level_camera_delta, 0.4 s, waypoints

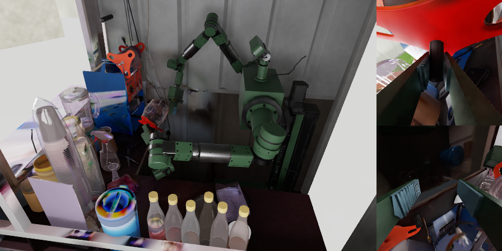R -97 813 1331, -19 84 -51, -28 -54 -79, 61. L -227 777 1113, -51 -20 84, 43 79 45, 17. Camera 905, 0 56 83, 100 0 0

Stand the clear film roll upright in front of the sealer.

R483428443464530528499 L500500500500500500483
